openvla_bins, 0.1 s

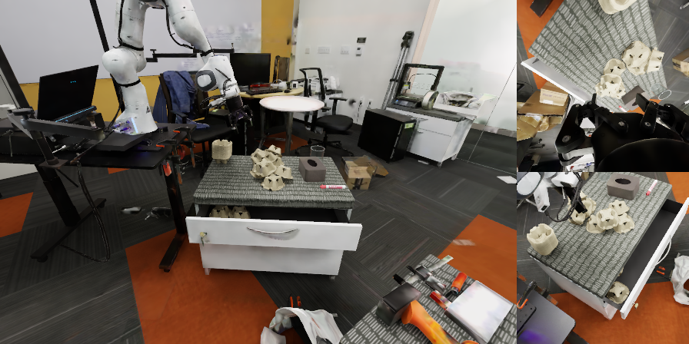R -70 -203 1109, 31 87 38, 65 -48 58, 88. Camera 598, 0 -88 -47

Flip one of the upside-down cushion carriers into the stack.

134 136 131 126 133 127 255
